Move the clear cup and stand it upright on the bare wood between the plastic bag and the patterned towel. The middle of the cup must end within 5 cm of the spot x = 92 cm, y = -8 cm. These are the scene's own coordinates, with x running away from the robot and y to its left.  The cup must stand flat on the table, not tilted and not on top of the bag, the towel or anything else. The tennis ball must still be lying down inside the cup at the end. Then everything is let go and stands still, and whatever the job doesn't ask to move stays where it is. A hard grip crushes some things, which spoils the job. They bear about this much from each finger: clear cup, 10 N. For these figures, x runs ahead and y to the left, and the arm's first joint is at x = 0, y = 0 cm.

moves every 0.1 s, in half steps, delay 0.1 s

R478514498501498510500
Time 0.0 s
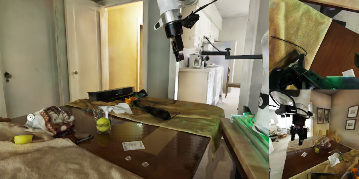C510 R551505446522597492490494401089e637401398

R457526496500496519500
R436542492499494531500
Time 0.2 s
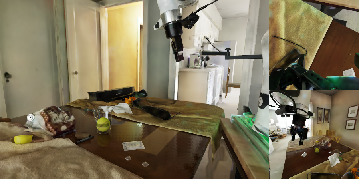C510 R548506446519598493490495401089e637401398

R422550488499492535500
R429546488498492532500
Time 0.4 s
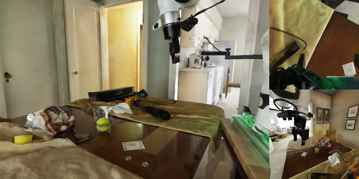C510 R544508446513599494492495400089e637401399

R429548488497492534500
R424550489496490536500
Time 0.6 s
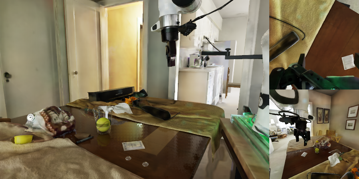C510 R539512445504600494494495400089e636401399

R432544492496492533500
R429548493497492534500
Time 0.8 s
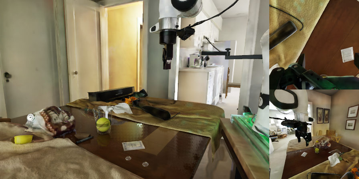C510 R533515444495600494496494400089e635401400

R424550492498490537500
R431546494498492532500
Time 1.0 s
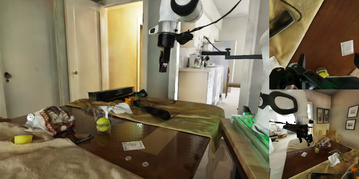C510 R528518444487599494499494400089e633401401

R431550494498490532500
R425552495499490535500
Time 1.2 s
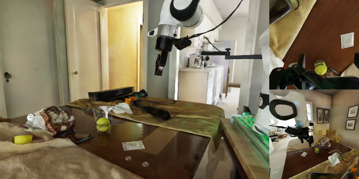C510 R522521443478597493501493400089e630401402

R430548498501492532500
R431554501501492532500
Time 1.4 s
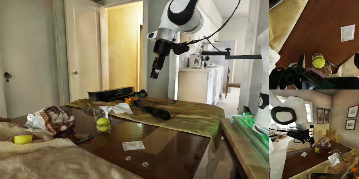C510 R517525442469595492504492400089e626401404

R432550502502492530500
R445542505504492524500
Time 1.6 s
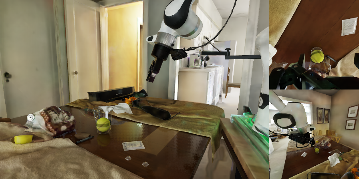C510 R512529440459591490506492401089e619401405

R446536510506494520500
R440536512508494521500
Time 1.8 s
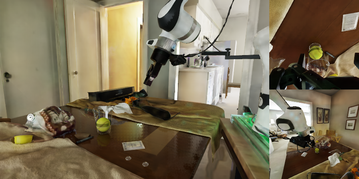C510 R509532439455589489508492401089e614402405

R444528514506494520500
R435536513507492523500
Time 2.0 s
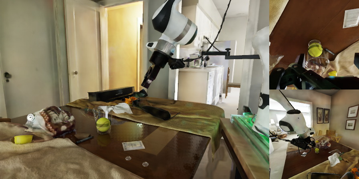C510 R506534439450586489509493401089e609403404

R445530515507494519500
R444530509504494519500
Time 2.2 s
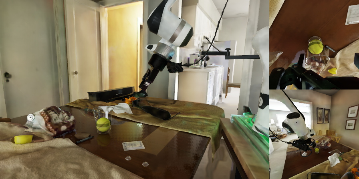C510 R503536439447584490510494401089e606404404

R435536506504492524500
R428540501503492528500
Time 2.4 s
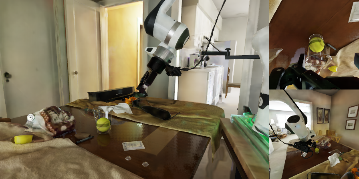C510 R501538439443581489511495401089e601405404

R426542505503492528500
R436540511504494524500
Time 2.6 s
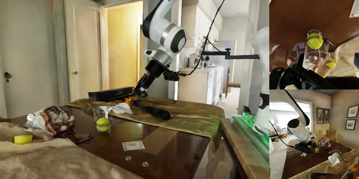C510 R495541437436576488514496401089e596407403

R444534517505496518500
R452528519505496515500
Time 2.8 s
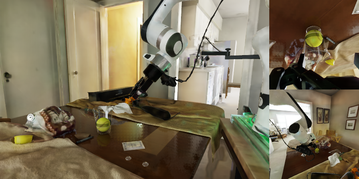C510 R492544437433573487515497401089e591409403

R459520516506498513500
R463516517504498512500
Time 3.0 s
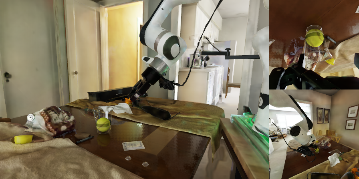C510 R490546437432572487516497401089e589410403

R469514516502498511500
R470512517502498511500
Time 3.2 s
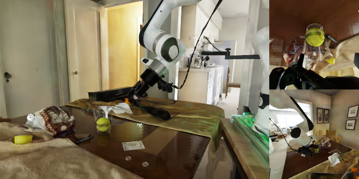C510 R488547436431571487517498401089e587411403

R471512515502500511500
R473512516504500509500
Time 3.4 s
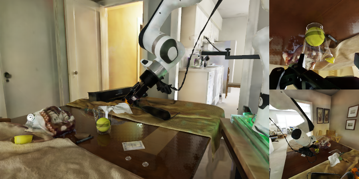C510 R487548436429569486517498402089e585412403

R476508515503500507500
R480504516503500507500
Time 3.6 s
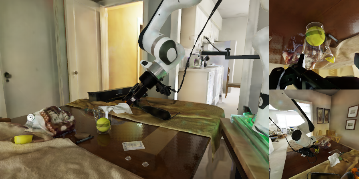C510 R486549436429569486517498402089e584413403

R485500516503500507500
R488500516503500507500
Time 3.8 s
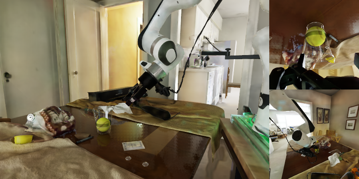C510 R485550436428569486517499402089e583413403

R488498516
R490498515
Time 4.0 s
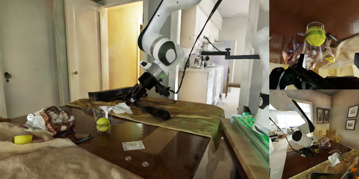C510 R485550437428568486518499402089e583414403

R491498513
R495500508
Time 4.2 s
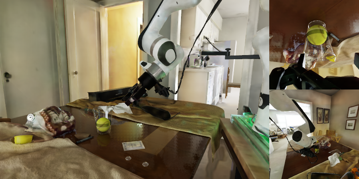C510 R485549438427567487517500402089e583414404

R495502504
R498502499
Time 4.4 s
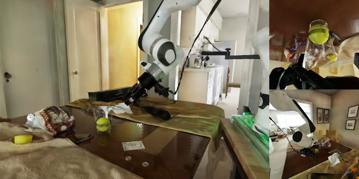C510 R484549438427567487517500402089e583414404

hold
hold
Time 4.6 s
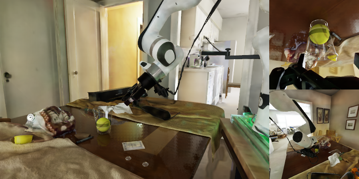C510 R484549439427567487517500402089e582414404

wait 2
R490512496
R481524497
R463548498
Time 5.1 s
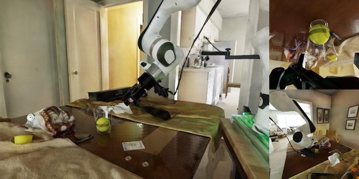C510 R484550439426566487517500401089e582415404

R450570497
R456564495
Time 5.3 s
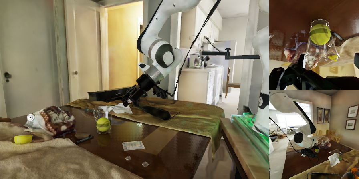C510 R481553439426566487517500401089e578417404

R451570495
R448568495
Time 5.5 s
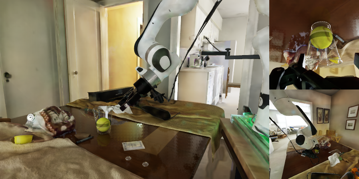C510 R478558438426566487517500401089e573421403

R440562493
R436556492
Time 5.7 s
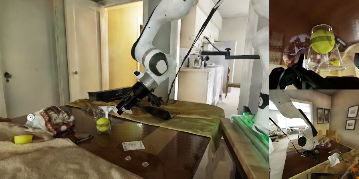C510 R474562438426566487517500401089e569425403

R437546491
R440538490
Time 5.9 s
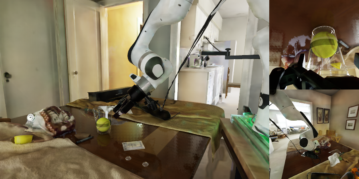C510 R471564438426566487518501402089e567427403

R447528490
R454522490
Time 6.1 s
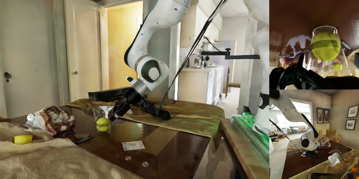C510 R466567437426566487519501402089e563431402

R465518492499504494500
R474514493499504494500
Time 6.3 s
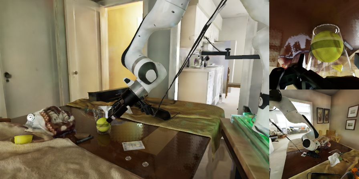C510 R464568437426565486519501402089e562433402

R484510495497506493495
R492508495497506493495
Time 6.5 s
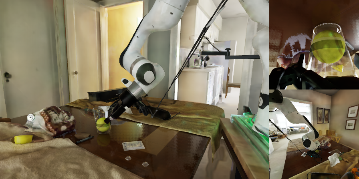C510 R462569437426565486519501402088e561434402

R496506495499506494500
R499504494499504494500
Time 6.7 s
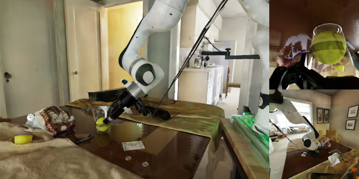C510 R461569437426565486519501402084e560435402

R499504494499504494500
R499502494499504494500
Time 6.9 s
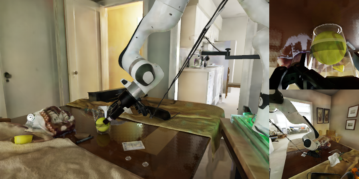C510 R461569437426566487518501402084e560435402

R499502494
R500502496
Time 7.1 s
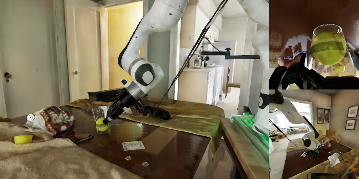C510 R461569437426566487518501402084e560435402

hold
hold
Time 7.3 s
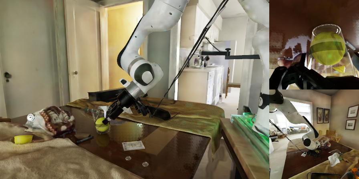C510 R461570436427567488517500401084e560435401

R497496501
R493488500
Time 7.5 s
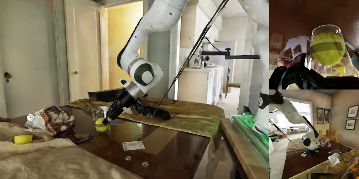C510 R461570436427567488517500401084e560435401

R493474500500498504500
R496460500498498506500
